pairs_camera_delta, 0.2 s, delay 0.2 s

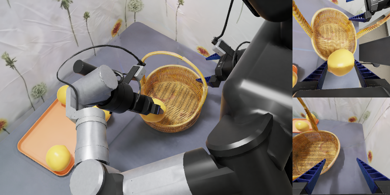R 205 -103 1093, -72 2 69, 43 -77 47, 103. L 18 37 970, 57 17 80, 78 17 -60, 78. Camera 968, 0 -54 -84

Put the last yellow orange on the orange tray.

L: position x=-7 y=-1 z=-5 rotation rx=+0.0 ry=-0.3 rz=+0.0 grip=-20
